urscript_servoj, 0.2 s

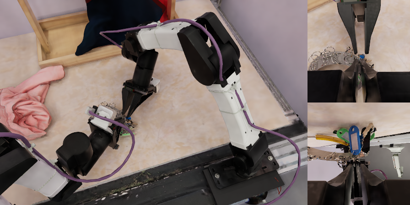R joints 27 129 96 -75 -39 67, 255 -26 72, -52 46 -72, -70 -71 5, 15. L joints -58 101 15 79 -12 -1, 231 4 74, 69 -71 -14, -72 -70 -1, 6. Camera -118 3 724, 50 -15 -85, -30 -95 -1
servoj([0.4727, 2.2519, 1.6764, -1.3169, -0.6842, 1.1628]) # right
rq_move(212) # right
servoj([-1.0146, 1.7698, 0.2548, 1.3751, -0.2111, -0.0206]) # left
rq_move(239) # left

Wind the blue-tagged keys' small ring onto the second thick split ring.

servoj([0.4767, 2.2391, 1.6754, -1.3057, -0.6896, 1.1680]) # right
rq_move(210) # right
servoj([-1.0118, 1.7636, 0.2577, 1.3983, -0.2001, -0.0183]) # left
rq_move(255) # left
